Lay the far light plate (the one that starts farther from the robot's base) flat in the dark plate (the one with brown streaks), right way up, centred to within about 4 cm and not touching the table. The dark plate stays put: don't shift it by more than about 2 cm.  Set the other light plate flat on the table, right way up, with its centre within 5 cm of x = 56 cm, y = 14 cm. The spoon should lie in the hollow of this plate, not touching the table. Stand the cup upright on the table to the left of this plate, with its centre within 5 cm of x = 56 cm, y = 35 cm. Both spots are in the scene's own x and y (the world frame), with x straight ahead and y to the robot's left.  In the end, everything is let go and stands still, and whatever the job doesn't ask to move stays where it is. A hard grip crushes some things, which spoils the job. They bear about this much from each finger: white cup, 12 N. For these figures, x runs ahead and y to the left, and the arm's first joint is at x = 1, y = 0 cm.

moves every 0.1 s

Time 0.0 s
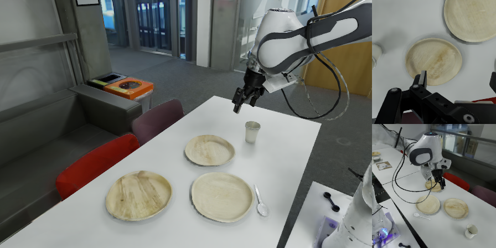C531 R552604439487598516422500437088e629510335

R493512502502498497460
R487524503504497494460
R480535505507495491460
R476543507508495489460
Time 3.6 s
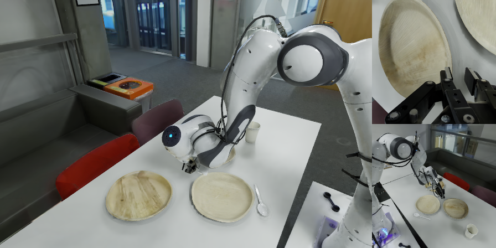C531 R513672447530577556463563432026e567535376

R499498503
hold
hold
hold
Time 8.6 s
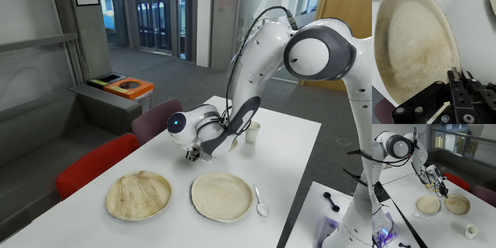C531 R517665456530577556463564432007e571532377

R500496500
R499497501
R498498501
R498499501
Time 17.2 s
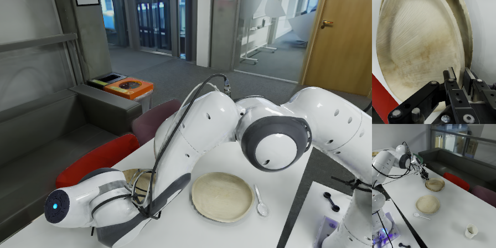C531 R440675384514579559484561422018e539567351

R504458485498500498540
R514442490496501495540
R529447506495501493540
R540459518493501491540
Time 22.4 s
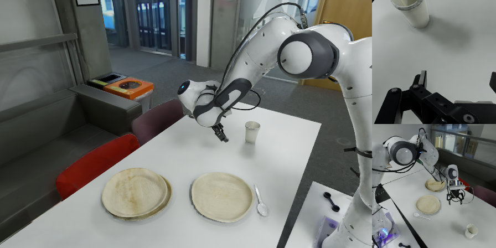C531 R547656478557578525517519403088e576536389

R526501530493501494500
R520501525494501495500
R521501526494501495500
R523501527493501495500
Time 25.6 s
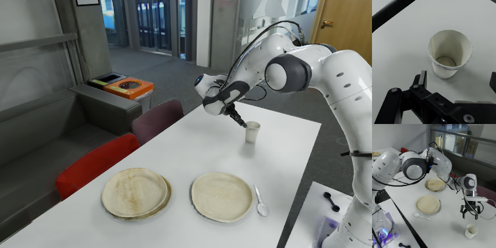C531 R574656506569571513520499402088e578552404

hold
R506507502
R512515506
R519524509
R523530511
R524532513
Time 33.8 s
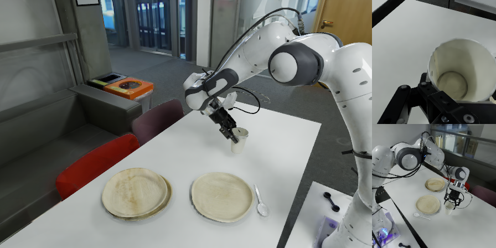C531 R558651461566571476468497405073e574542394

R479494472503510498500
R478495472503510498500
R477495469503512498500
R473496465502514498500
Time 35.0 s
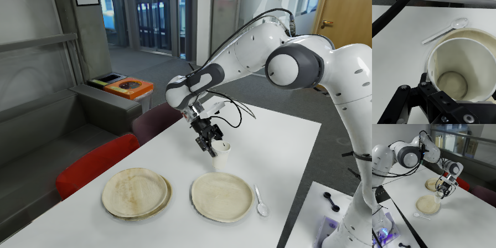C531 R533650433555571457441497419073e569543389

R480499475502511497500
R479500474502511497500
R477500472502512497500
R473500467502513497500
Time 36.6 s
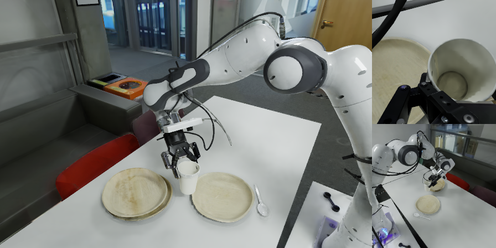C531 R501648398535569436414496450073e564543383

R482507473504512498500
R482506472504512497500
R481505470504513497500
R477504466504515497500
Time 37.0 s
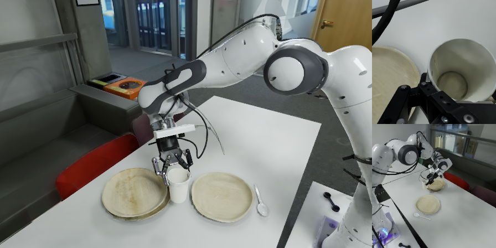C531 R492649389528568433409497459073e563543381

R484504473505512498500
R484503472505512497500
R482502470505513497500
R479501466504515497500
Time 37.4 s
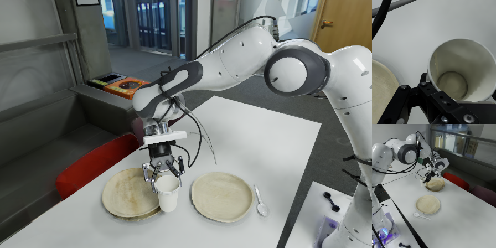C531 R483649380522568430405497468073e561542379

R486502473504513498500
R485503472504513497500
R483504472504514497500
R479504468504515497500
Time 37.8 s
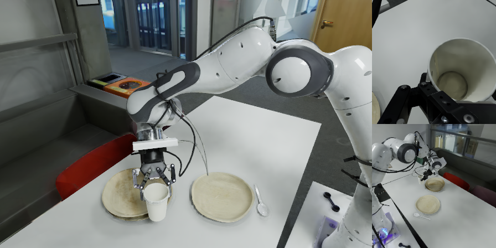C531 R475649371514568428402497478073e560542376

R486504474505512497500
R484508476505513497500
R480511477504514497500
R475514476504516497500
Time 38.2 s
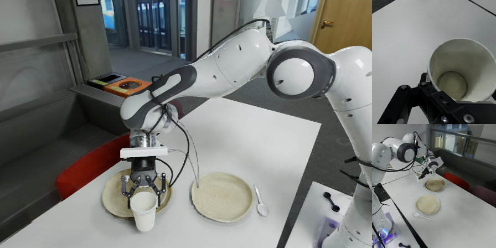C531 R466650363506569428401497488073e558542374

R483514482504513497500
R481522488503513496500
R477530493503515496500
R476533497503515497500
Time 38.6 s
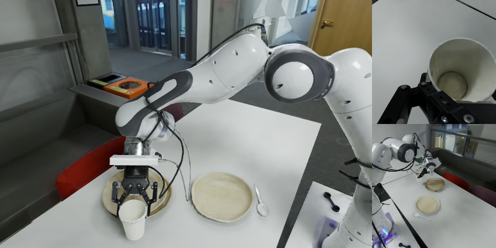C531 R459654359499569428400498499073e556544372

R477537499502515497500
R480537501502514497500
R484532502502513497500
R490529502502509497500
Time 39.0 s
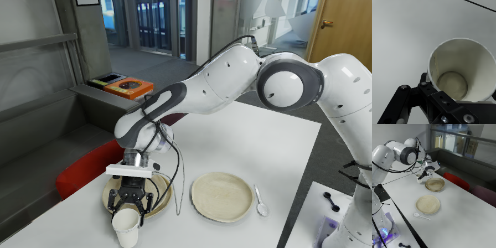C531 R454663358491569428401498510073e553548373

R494526502503506497500
R497521502503505497500
R498519502503504497500
R498517502503504497500
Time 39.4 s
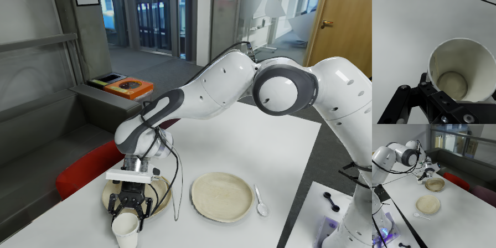C531 R453667358490569428401499512073e552551374

R499516502503503498500
R499515502503503498500
R499513502503503498500
R500511502503503498500
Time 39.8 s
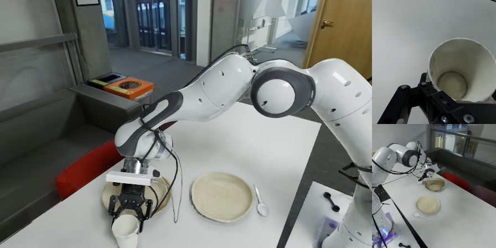C531 R453669358490569428401499512073e551552374

R503509501503503498514
R506508501503503498514
R508508500503503498512
R509508501503503498500
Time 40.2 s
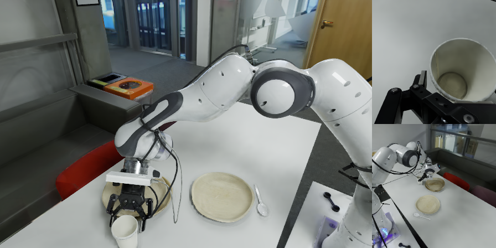C531 R453669358490569428401499513088e551553374

R509508501503503498500
R509508501503502498500
R509507501503502498500
R508507501503502498500
R508506500503502498500
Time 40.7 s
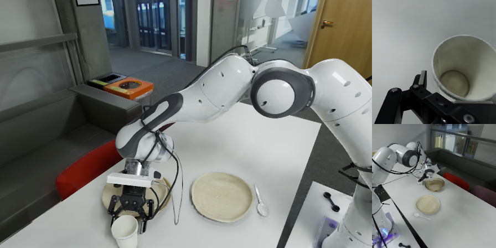C531 R453671358490569429401499514088e551552374

R506503500502501499500
R504499500
R503496500
R501496500
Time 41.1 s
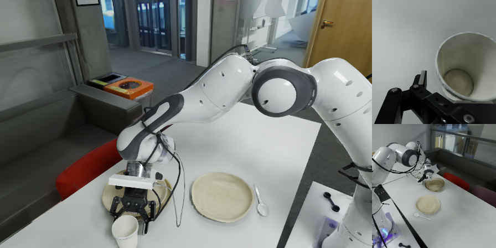C531 R455672358490570430401500514088e551552373

R501497501
hold
hold
R500502500
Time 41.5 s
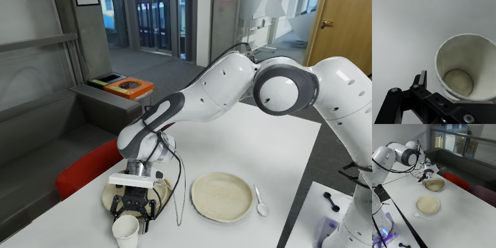C531 R455671358490571430401500514088e552551373

R499502500
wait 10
R499498503
R499495506
R500484516
R502473525
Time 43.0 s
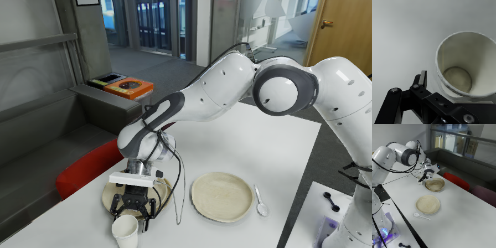C531 R455671360489571431401500515088e552551373

R511462539501500496460
R519453551503499492460
R528459553505499488460
R533468549506499486460
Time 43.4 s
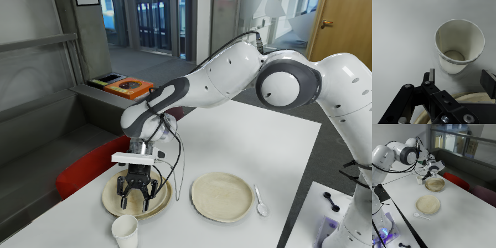C531 R458660375492574433402505517062e555547375

R536479542507498484460
R530488529506498487468
R530493527506498486477
R533495530506498485486
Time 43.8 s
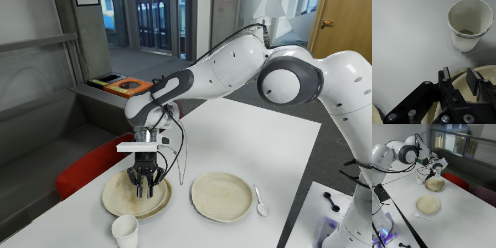C531 R464657384500578437403515518031e557546376

R537495535507498484500
R530494529506498487500
R530495530506498487500
R532496531507498485500
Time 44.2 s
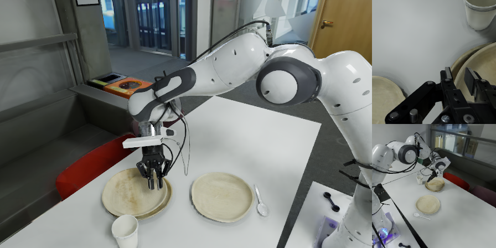C531 R474657394511581442406527520025e557546377

R535497536508498484500
R528498529506498486500
R528499531506498486500
R530500533507498485500
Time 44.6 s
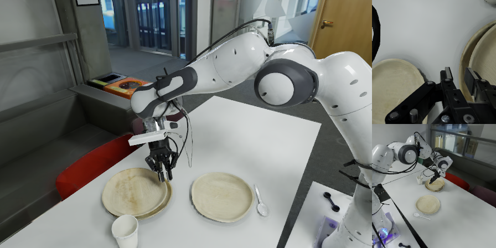C531 R482656403522582448410537522025e557547378

R533500538508498484500
R527500531506499486500
R527501532506499486500
R530503534507499485500
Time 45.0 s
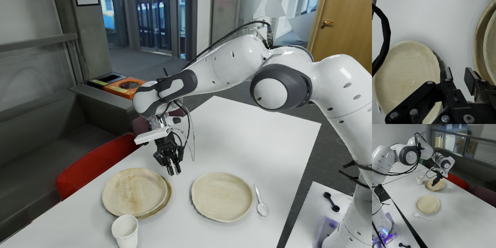C531 R490656412531582453415547525025e556549379

R533504538508498483500
R527503531506498486500
R524512528506498485500
R521518525507498485500
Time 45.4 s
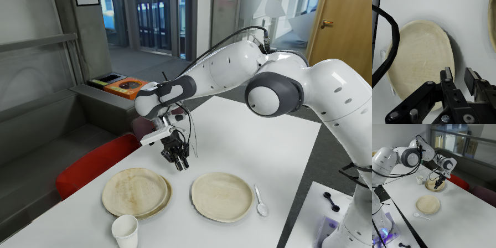C531 R498659421542581458422555529025e554554381

R520522523507498484500
R517520520506498486500
R512518516505498488500
R509515513505499490500
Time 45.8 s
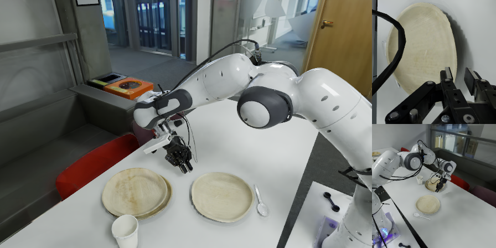C531 R502666425551578462428562532025e551561382

R507512511504499491500
R506509509503499492500
R506507509503498492500
R506506509503498493500
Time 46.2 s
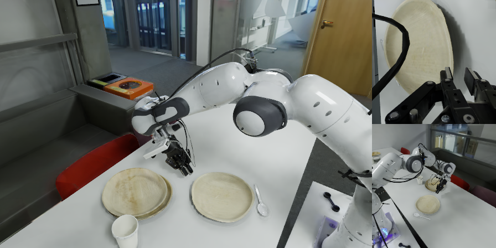C531 R502670426555576465432565534025e549567383

R507506508503498493500
R507506508502498493500
R507504507502499494500
R506501507501499495500
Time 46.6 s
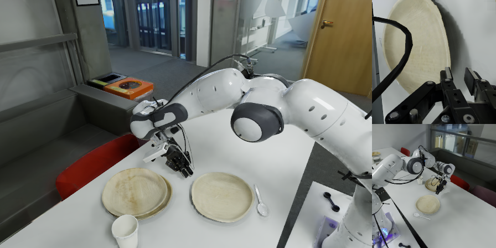C531 R503672426557575466434567535025e548570383

R506498507501499496500
R506496506500498497500
R506496506500498497500
R506496506500498497500
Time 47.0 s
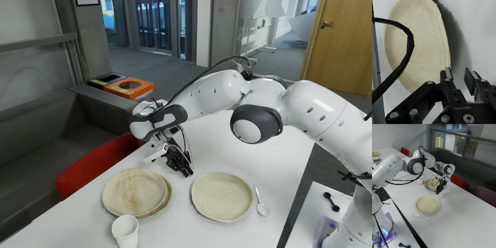C531 R503672427559574467435567535025e548571383

R505497505
R503499503
R502500502
hold
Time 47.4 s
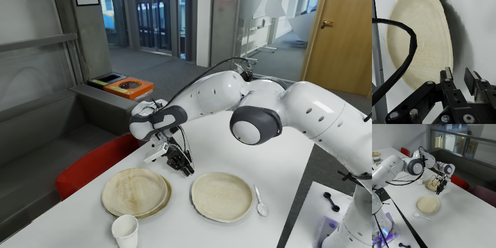C531 R504672428561573468436569535025e548572383

hold
hold
hold
hold
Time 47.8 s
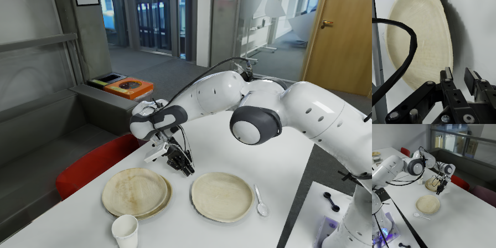C531 R504672428560573468436569535025e548573383

hold
hold
hold
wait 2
R496500490500494500500
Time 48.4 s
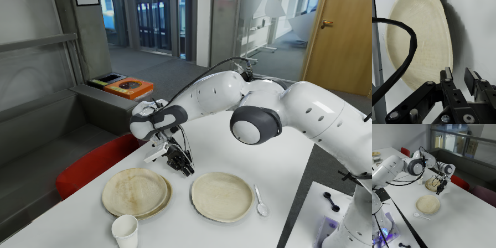C531 R504672428560573467436569534025e547572383

R492500479500487500500
R500508475501485500500
R509515473502485500500
R518519479502490500500
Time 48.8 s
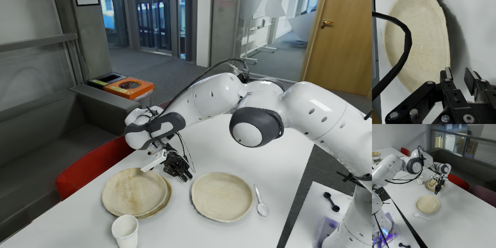C531 R502675422565572475432569525025e546571379

R524518485501494501500
R523512492
R521506495
R516501496
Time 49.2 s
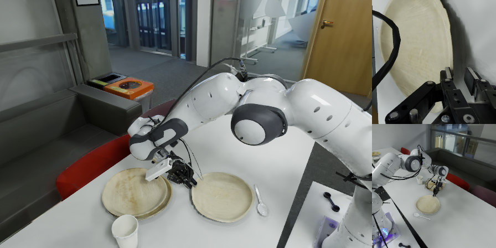C531 R507680419566571477432570522025e546568377

R512499497
R509498498501500502492
R507499498502500502492
R506499499502500502493
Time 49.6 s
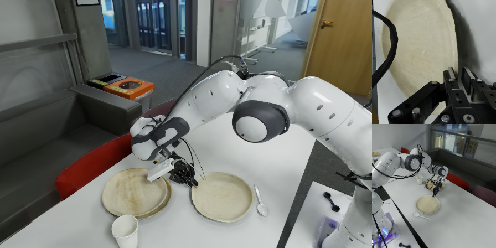C531 R509680419566572477432570522017e546566377

R505499499
R505499499
R504499499
R506499498
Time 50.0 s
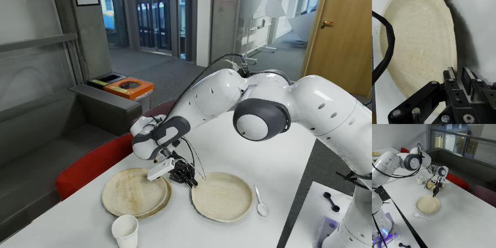C531 R508680419565573478430568523017e546564376

R507499497
R507501497
R505502498
R502503499500500499483
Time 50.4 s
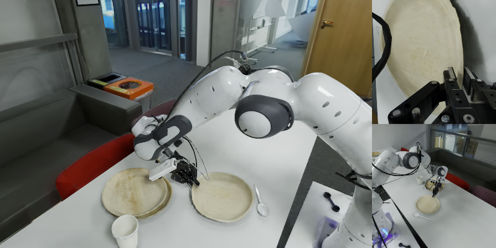C531 R510679419565573479431568523017e547562375

R500502500500500500483
R498501501500500500485
R498501501500501500494
R498501501500501500494
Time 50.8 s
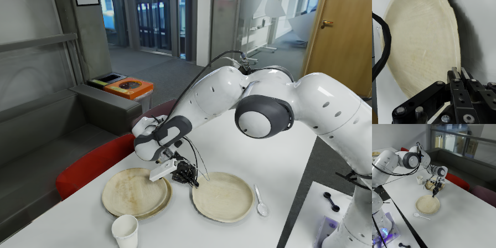C531 R510680418565573479431568523006e547562375

R498501501500501500495
R498501501
R498501500
R498501500
R498501500
R498493500
R498485500
R498472500
R500461498
R502456497
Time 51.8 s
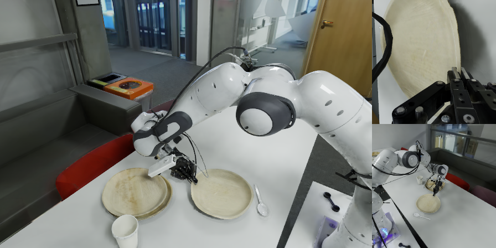C531 R509674420564574479430567524006e548560375

R503456496
R505468495
R507480494
R509489494498499497495
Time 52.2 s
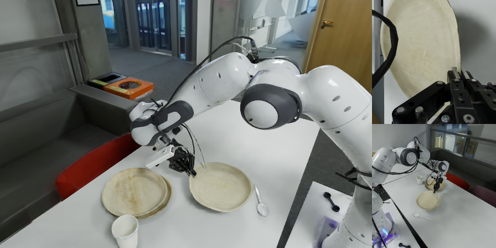C531 R507666420563575478429566525006e549556374

R510494494498499497495
R509494494498499497495
R509494495499499497495
R507495496
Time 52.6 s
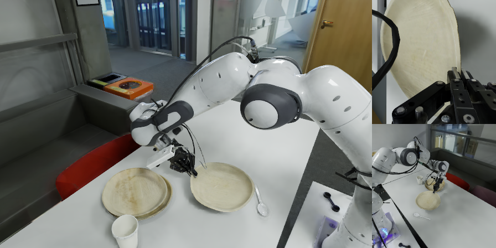C531 R509666419564574478431568524006e549556374

R505495497
R504496499
R503496500
R502498501
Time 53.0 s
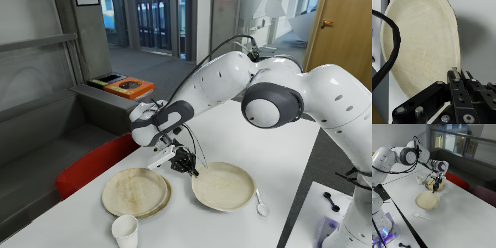C531 R510665418565573478431569524006e550555373

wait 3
R499501501
R498501501
R498501501
R498501501
R498501501
R498501501
R498501501
R498501501
R498501501
R498501501
R498501501
R503501507499507501495
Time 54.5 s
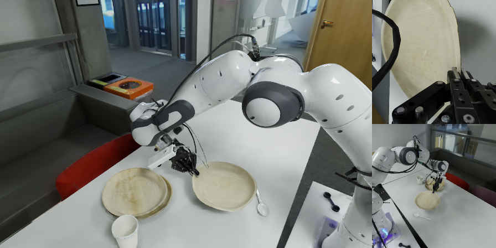C531 R510664419565573478431569524006e550554374

R508501513498514501495
R511502516496522502495
R512502516495528502495
R513502516495531502495
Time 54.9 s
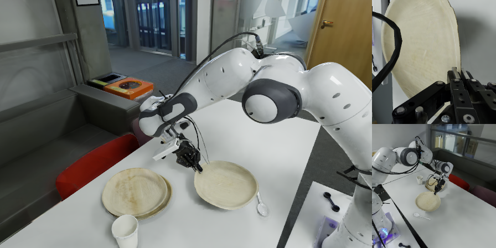C531 R514664424559574466434568534006e553554379

R512502515495531501495
R510502514494531501495
R509502514494531500495
R499503515494531500495
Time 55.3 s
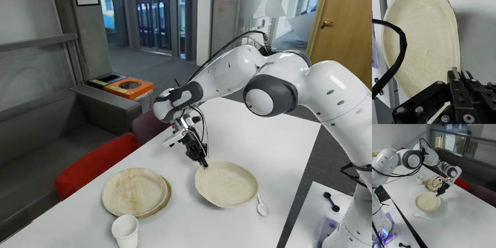C531 R520664430545573448445568548006e557555387

R490503516494530500495
R479505510494530500495
R471507505494530500495
R467509500494530500495
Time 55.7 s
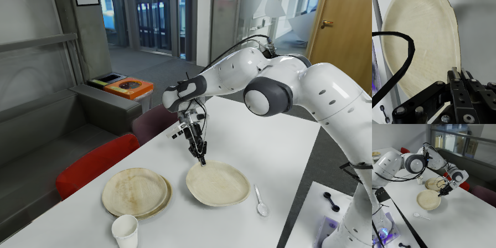C531 R516665434527572436459569560006e560559394

R466509497494530500495
R468508496493530500495
R469508498493530501495
R471509501494531501495
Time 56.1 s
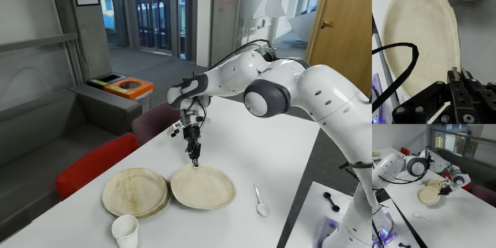C531 R508667433508568427475572565006e562562397

R473511501495532501495
R477514499495528501495
R482515497495523501495
R485514496496519501495
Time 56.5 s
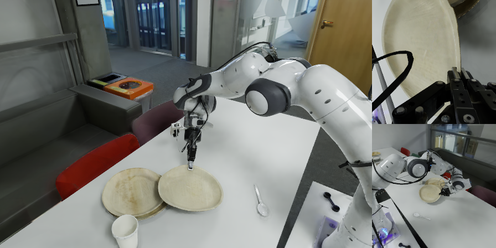C531 R503671434490566426489573567006e563563399

R487511497496516500495
R490509497497512500495
R492509498497509500495
R493510499498507500495
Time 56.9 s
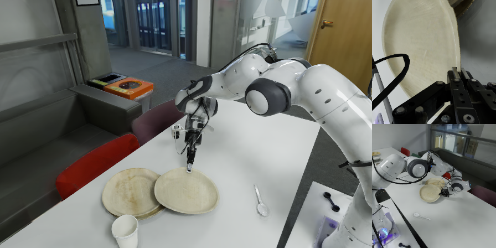C531 R502674433486566426493574567006e564563399

R494511499498507500495
R494511499498507500495
R494508500498506501495
R494506500497506501495
